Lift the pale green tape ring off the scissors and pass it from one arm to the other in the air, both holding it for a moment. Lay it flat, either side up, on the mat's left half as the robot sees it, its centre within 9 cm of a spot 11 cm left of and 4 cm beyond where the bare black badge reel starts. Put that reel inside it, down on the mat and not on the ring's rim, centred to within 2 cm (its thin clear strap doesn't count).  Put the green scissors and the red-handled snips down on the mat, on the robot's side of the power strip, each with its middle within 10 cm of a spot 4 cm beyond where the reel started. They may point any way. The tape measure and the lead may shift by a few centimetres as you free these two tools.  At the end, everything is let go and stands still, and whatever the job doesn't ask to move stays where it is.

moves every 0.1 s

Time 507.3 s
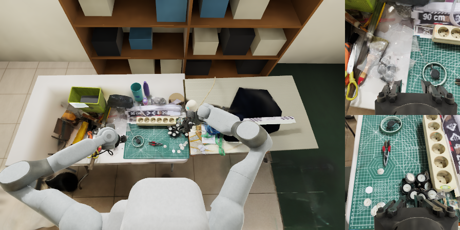C564 R514804371456590498503503600020e582675312 L421784347495595531599501514044e355689273

R527500511
R529498511500501501500
R539498517500503502500
R527500511
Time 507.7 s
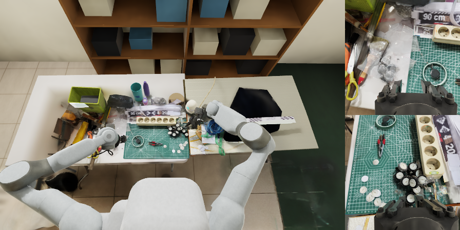C564 R524803376454589499504503600020e585676310 L421784347495595531599501514044e355689273

R527501511
R529499511500501501500
R536498516500502501500
R527500510 Le500494501
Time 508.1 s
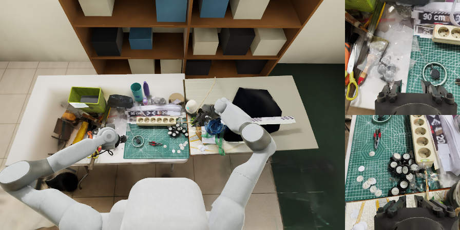C564 R535802380453588499505504600020e587679309 L421784347495595531599501514044e355689273

R521500509500502501500 Le500493501
R518499507
R519499509
R514499508500501501500
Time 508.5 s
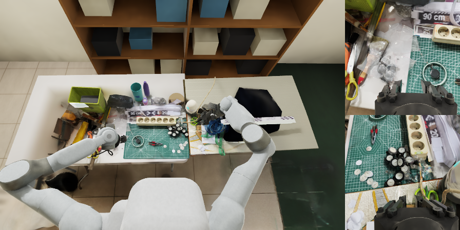C564 R542801383451587499506505600020e587681309 L421784347495595531599501514044e355688274

R511500506
R509501505
R506500503
R504499503
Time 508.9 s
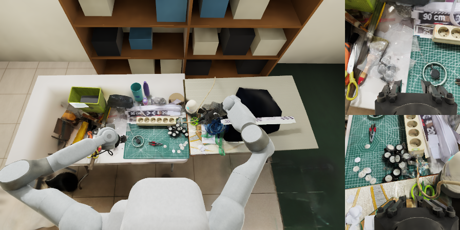C564 R545801384451587499506505600020e587683309 L421784347495595531599501514044e355687274

R504499503500501501500
R504500503
R505500503
R505500503 Le500494501
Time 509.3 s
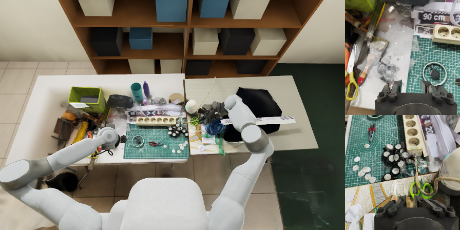C564 R547801385450587499507505600020e587684309 L421784347495595531599500514044e355687274

R502500502 Le500494501
hold
hold
hold
hold
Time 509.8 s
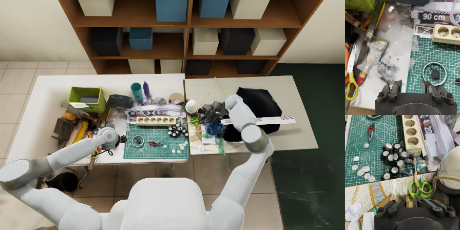C564 R548801386450587499507505600020e587684309 L421784347495595531599501514044e355686274

hold
hold
hold
hold
R493512500
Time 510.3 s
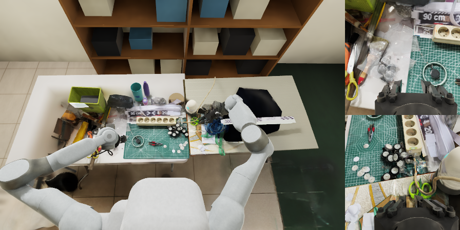C564 R547802386450587500507505600020e587685310 L421784347495595531599501514044e355686274

R486524501
R482530499
R482530500
R486522500
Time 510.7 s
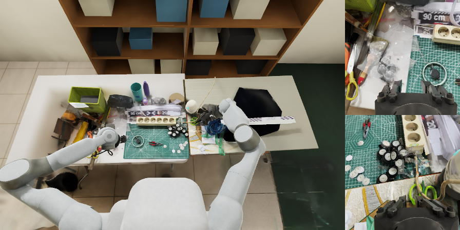C564 R541812386450587499507505600020e582691312 L421784347495595531599501514044e355686274

R490516500
R495507501500500500479
R499502501500500500479
R500500500500500500489
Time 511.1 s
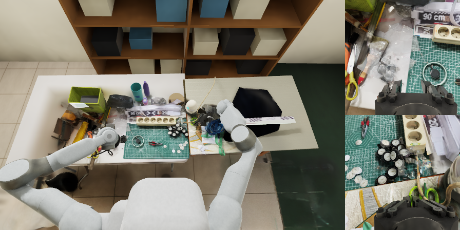C564 R539815386450587499507505600006e580694313 L421784347495595531599501514044e355686274

R501500500500501500494
R501500500500501500494
R501500500500500500494
R501500491500493500494
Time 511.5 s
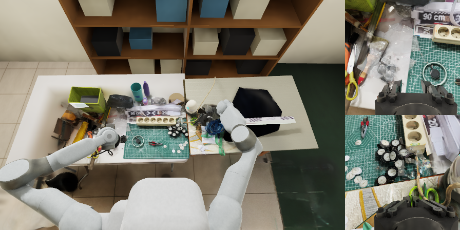C564 R539815385450587498505505600006e580694313 L421784347495595531599501514044e355686274

R501500481500485500494
R502500478500483500494
R501500479500483500494
R502500479500483500494
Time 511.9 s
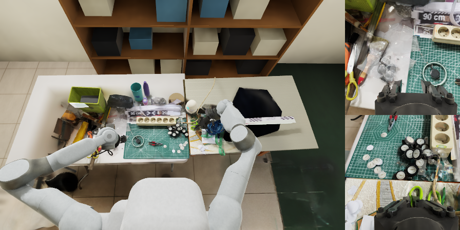C564 R539815376451586486480505598006e579694313 L421784347495595531599501514044e355686274

R502500480500483500494
R502500480500482499494
R502500481501482499494
R496499484500485500494
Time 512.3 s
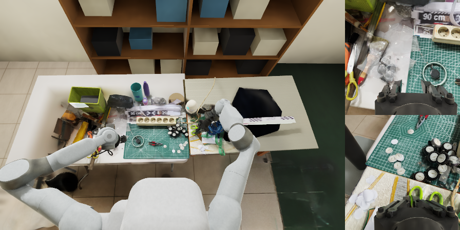C564 R540815367457587475457505590006e578693314 L421784347495595531599501514044e355686274

R491498486500488500494
R480490492500493500494
R473481495
R473465498e510472496
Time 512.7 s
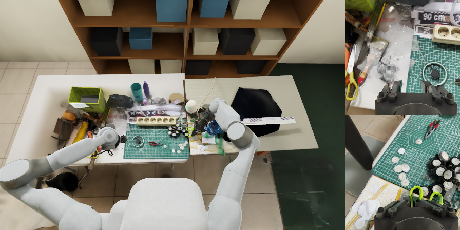C564 R533811363460587470449506586006e577688315 L421784347495595531599501514044e355686274

R477454497e514466493
R485466501
R495487502
R501499500
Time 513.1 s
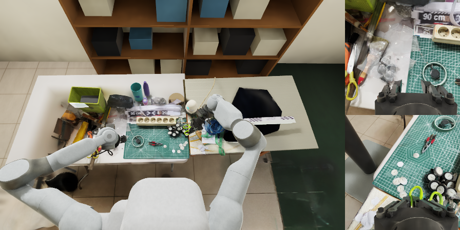C564 R528801363459587471449505586006e579681314 L421784347495595531599501514044e355686274

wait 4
R485501501500504500494
R470502501500507500494
R461502498500506501494
R471501499500503501494
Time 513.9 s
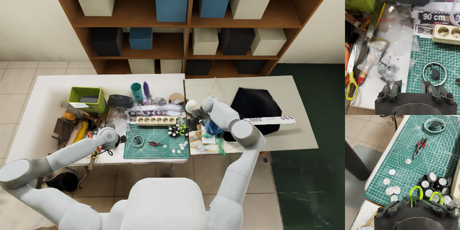C564 R518802363457586474457505590006e578680314 L421784347495595531599501514044e355686274

R472501499500503500494
R466502502501506500494
R458501499500506501494
R471500498500503501494
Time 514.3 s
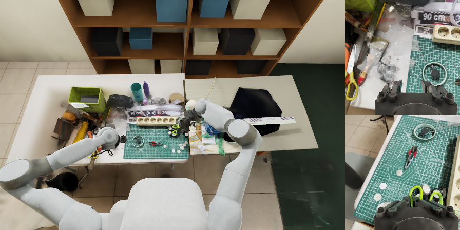C564 R506803364455587479465505594006e575680316 L421784347495595531599501514044e355686274

R472501499500503500494
R467503500500506500494
R458502498500506501494
R471502497500504500494
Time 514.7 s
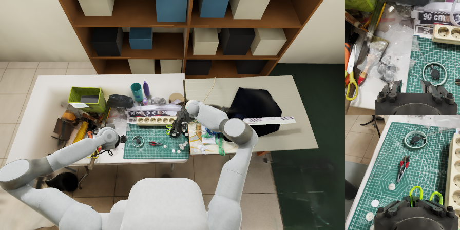C564 R495804364453587483473505596006e571680317 L421784347495595531599501514044e355686274

R472502498500503500494
R467502500500506500494
R459502498500506501494
R470502496500503501494
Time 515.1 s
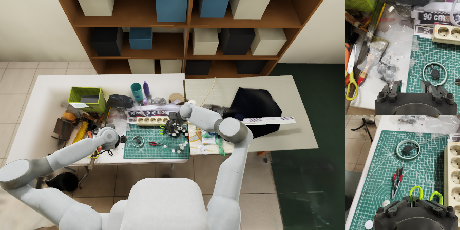C564 R483805364452587487482505598006e566681319 L421784347495595531599501514044e355686274

R471504497500504500494
R467505500500507500494
R459505497500507501494
R471504496500504501494
